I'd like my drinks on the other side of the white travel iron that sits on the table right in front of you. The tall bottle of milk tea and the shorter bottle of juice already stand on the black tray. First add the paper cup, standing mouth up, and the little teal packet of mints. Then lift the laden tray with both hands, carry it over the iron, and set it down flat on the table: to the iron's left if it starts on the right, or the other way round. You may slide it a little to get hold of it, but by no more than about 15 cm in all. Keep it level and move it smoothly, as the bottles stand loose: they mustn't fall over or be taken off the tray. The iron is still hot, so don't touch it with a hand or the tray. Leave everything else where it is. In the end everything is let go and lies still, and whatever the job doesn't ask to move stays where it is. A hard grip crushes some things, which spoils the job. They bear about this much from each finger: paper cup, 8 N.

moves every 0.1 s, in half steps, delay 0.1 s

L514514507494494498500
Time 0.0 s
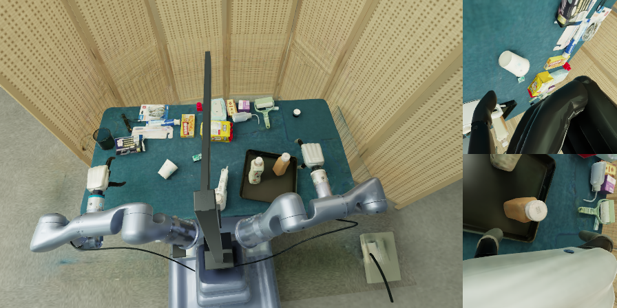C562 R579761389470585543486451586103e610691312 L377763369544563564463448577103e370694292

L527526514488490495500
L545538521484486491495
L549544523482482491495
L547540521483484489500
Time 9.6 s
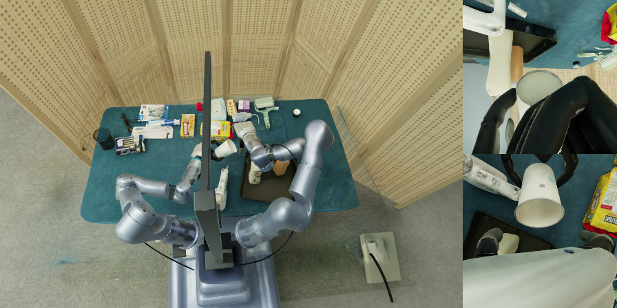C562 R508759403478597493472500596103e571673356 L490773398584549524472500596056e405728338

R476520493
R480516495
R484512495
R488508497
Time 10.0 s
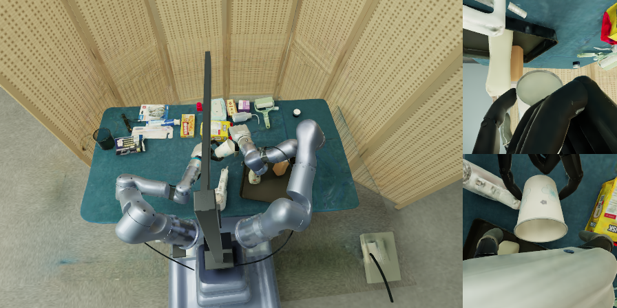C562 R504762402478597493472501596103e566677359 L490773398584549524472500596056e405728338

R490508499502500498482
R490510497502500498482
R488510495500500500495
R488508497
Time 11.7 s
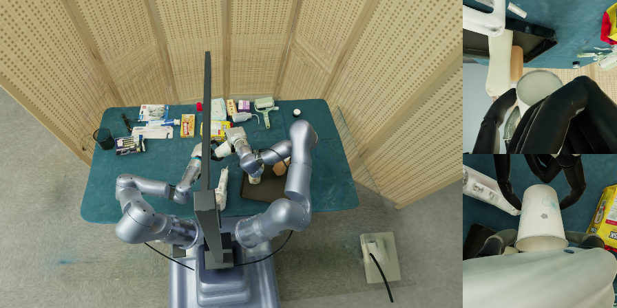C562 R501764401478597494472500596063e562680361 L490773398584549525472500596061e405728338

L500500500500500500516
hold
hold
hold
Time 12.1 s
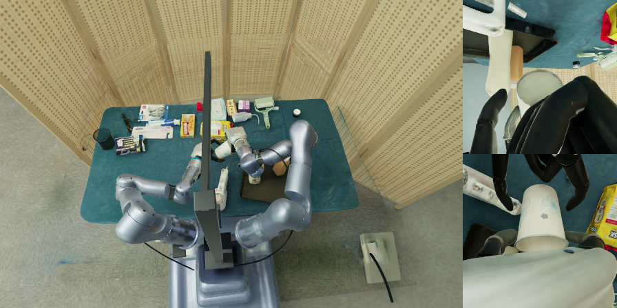C562 R501764401479597494472500596063e563680361 L490773398584549524472500596081e404728338

hold
R516490503 L486510497
R532480508502498498500 L472520492
R551472513507494490500 L456528492502504506500
R562472509511488487500 L452532493503508510500
R560478507509488486500 L456528496506506508500
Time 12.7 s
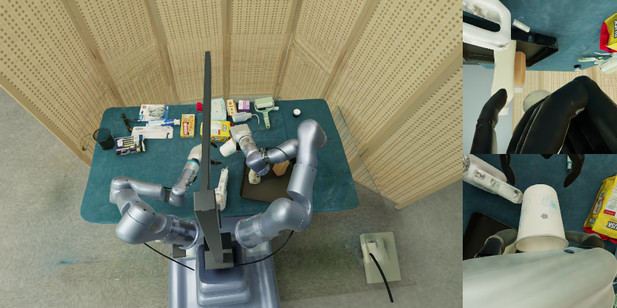C562 R508760402483598496469498595063e569675358 L485777396583550522474499597081e400727335

R562482505509488486500 L468522496507510512500
R566480506511486485500 L476516499507514516500
R574480506513486483500 L478514501509516517500
R546486505507492490500 L486508501505510510500
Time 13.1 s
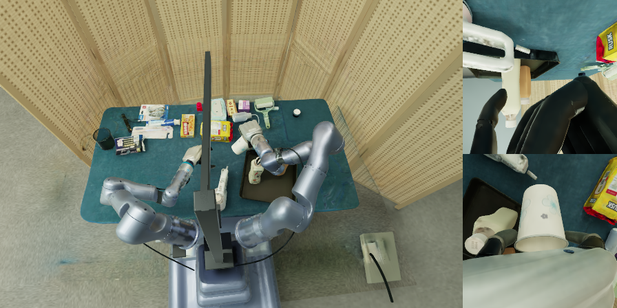C562 R521756404493600503459495591063e579669351 L479782395580557518483493598081e394724333

R546490501507492490500 L490506501505510510500
R558486499509486486500 L490506503507514514500
R576486500511486483500 L490506503509516517500
R550490499507490490500 L494502504507510510500
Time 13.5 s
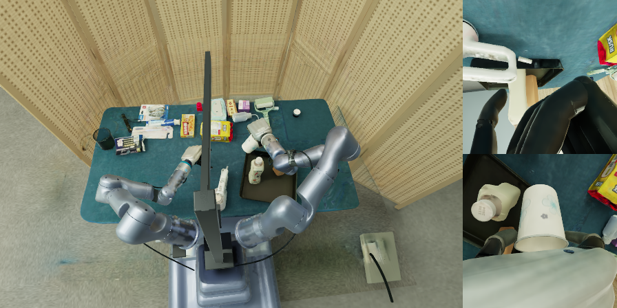C562 R532753404501600509451493587063e586665343 L477784395577563514492488599081e393720334

R547496489507490490500 L494502502507510512500
R559496481509486488500 L494504504507514516500
R571498476509486486500 L492504506509516517500
R549498485507490488500 L494502504507510510500
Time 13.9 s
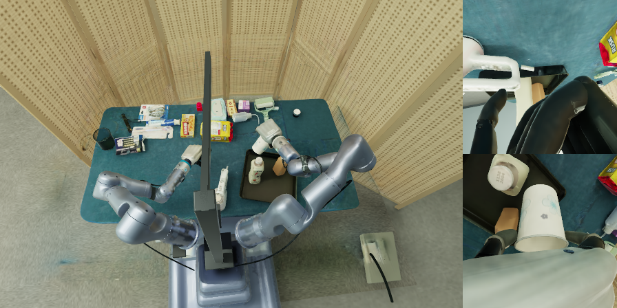C562 R544752402507599515443492582063e594663333 L476785395571569510502483599081e392717336

R540500474509490490500 L496502504505510510500
R544504458511486491500 L496502504507514514500
R555510449509484488500 L494502506509516517500
R538506468507490490500 L496502504507512510500
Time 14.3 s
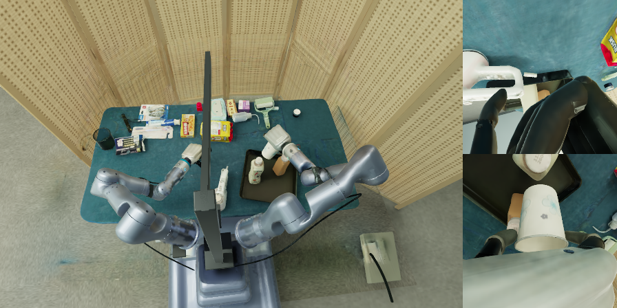C562 R553753395512597522436491576063e599662323 L475786395566575507512479597081e392714338

R534510466507490488500 L496502506507512512500
R535514454511488489500 L494502504507514514500
R545524442511488487500 L496502506509516517500
R530516464506492492500 L496502506507510512500
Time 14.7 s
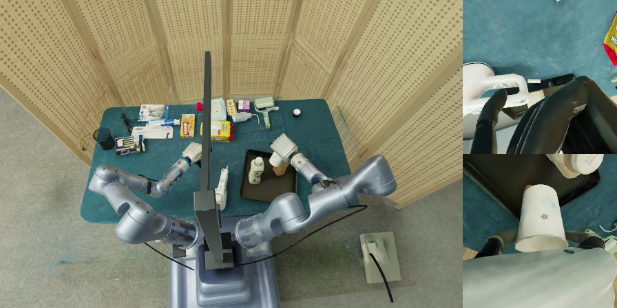C562 R561756385518594530428492569063e603665315 L474787395558581505525476594081e392710340

R524526467509492490500 L498500504505510510496
R526536461515490487500 L496502506507514514500
R531550448511490487500 L494502508509516517500
R520530469507494490500 L496500506507510510500
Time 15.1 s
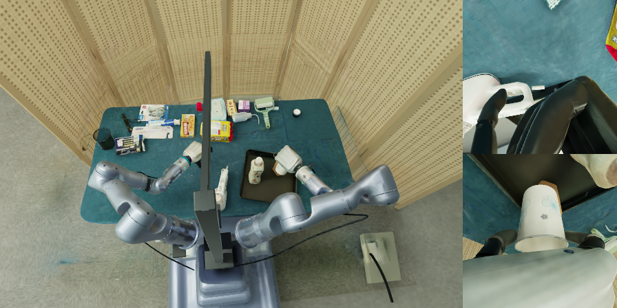C562 R566761378523590538423493564063e607670311 L473787396552585504534475591081e392708342

R513538479509496490500 L496502504507510510500
R513554481515496487500 L496502506507514514500
R516572471513496485500 L496502508509516517500
R509544482509498490500 L498500506507512510500
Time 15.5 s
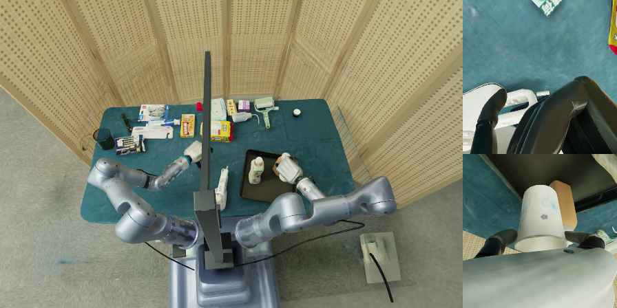C562 R570771373530583546420496560063e610682308 L472788396545589504544475586081e393705343

R505546490506498492500 L498502504505512510500
R504558494511498489500 L494502508507514514500
R507574488509498486500 L494502508511516517500
R502548492506500494500 L498502506507510512500
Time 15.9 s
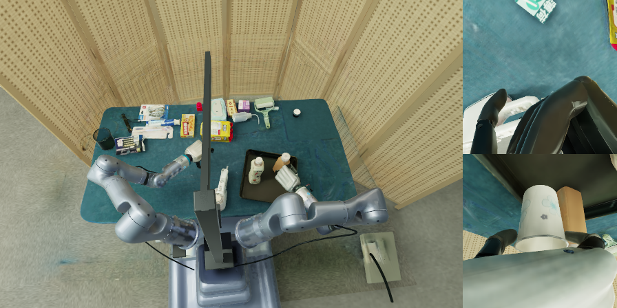C562 R571782371536577552419499558063e611696305 L472789397537593504554475580081e394702345

R500548496504500496500 L498502506507512514500e513482515
R502560500 L493504510509518519500
R502554496 L493504510509516517500
R500536498 L493506510511518517500
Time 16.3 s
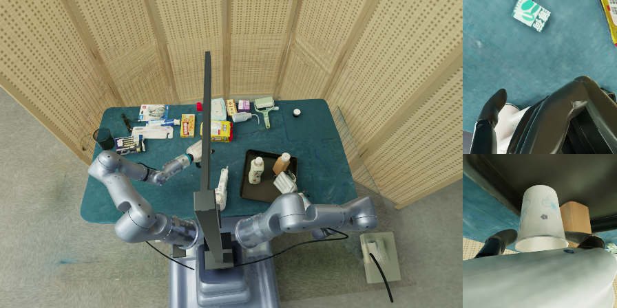C562 R572793370538575554419500558063e609708304 L471790398527596506564477573081e396699347

R498530502502500498500 L491510512513522523500
R498524502 L485516519513524527500
R498514502 L483522523513524525500
R500506502500498500529 L474534533513522523500
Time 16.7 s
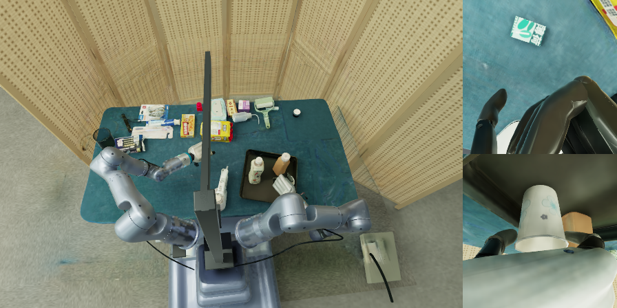C562 R572799370539574554419500558063e607713303 L468793401513599511578483561081e399697350

R500502500500498500529 L472542534511518521500
R500500502500500500514 L476536529509516517500
R500498502 L483530523507514514500
L485526523509514515500
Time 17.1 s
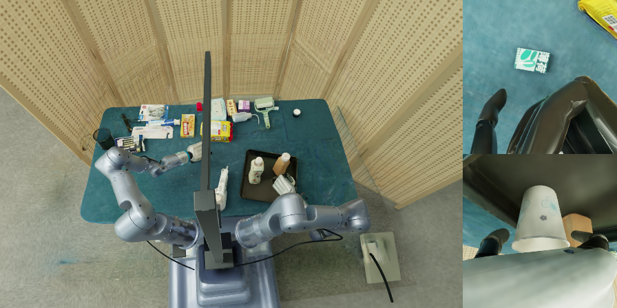C562 R571799370539575554419500558086e607714304 L462802408500599517587491549081e403700351

L487522519507512510500
L489518515506510508500
L493512514504510508500
L500504508502506504500
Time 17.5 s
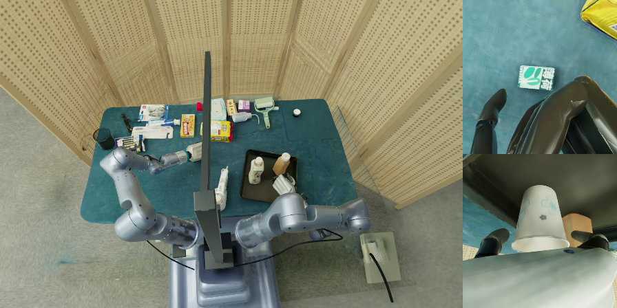C562 R572799370539575554419500558086e607714304 L459806410495598520590495544081e405702352

L500502508504504504500
L498506508504506504500
L495508510504506506500
L498506508504506504500
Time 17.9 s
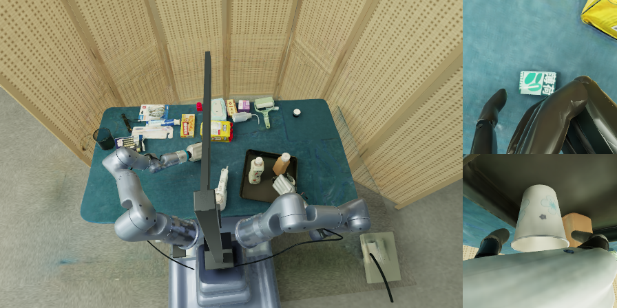C562 R572799370539575554419500558086e607714304 L458807412493597522591498541081e407703353

L498506506504506504500
L496506508504506504500
L500502506
L502498504
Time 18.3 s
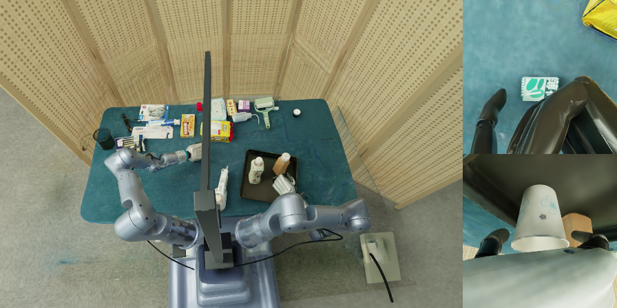C562 R572799370539575554419500558086e607714304 L457809413491597524593500538081e408704353

L504496502
L504496502
L504496502
L502498502
hold
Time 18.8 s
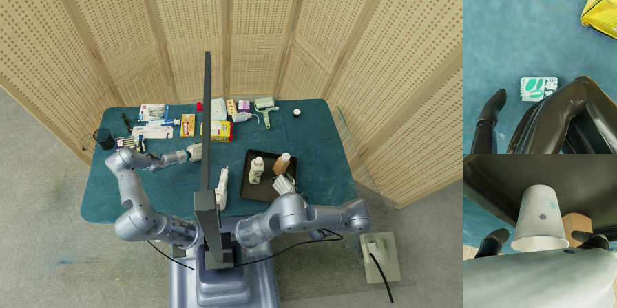C562 R572799370539575554419500558086e607714304 L457809413491597524593500537081e409704353

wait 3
L500504500
L500510500
L502512498
L500514498
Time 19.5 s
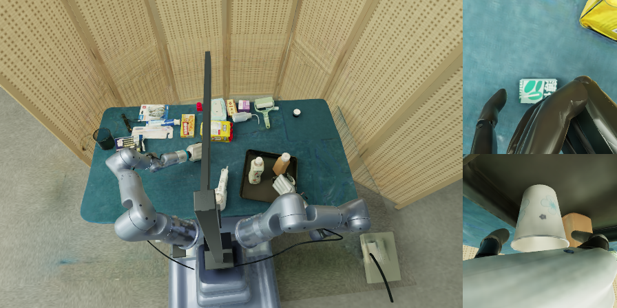C562 R572799370539575554419500558086e607714304 L458809413491597524593499537081e409705353

L498516498
L498512496
L500512496
L498514498
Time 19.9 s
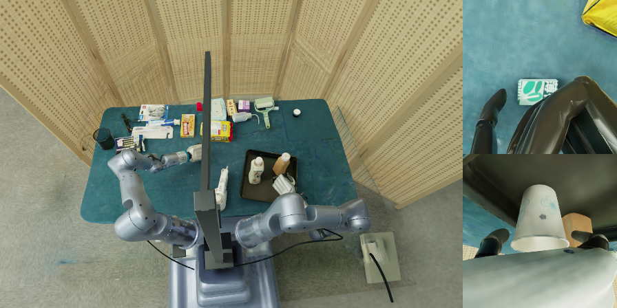C562 R572799370539575554419500558086e607714304 L458812413491597524593499537081e410707353

L498514496
L498510498
L500508498
L500508498
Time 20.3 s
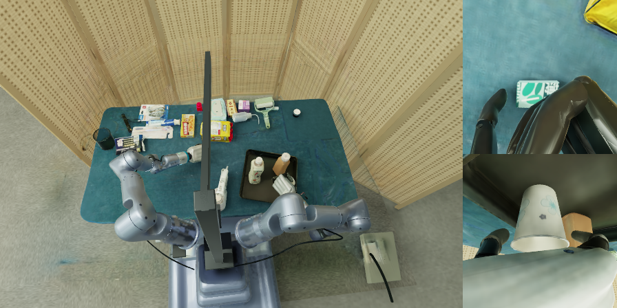C562 R572799370539575554419500558086e607714304 L457814413491597524593499537081e411709353

L500510498
L498508498
L498508496
L498508498
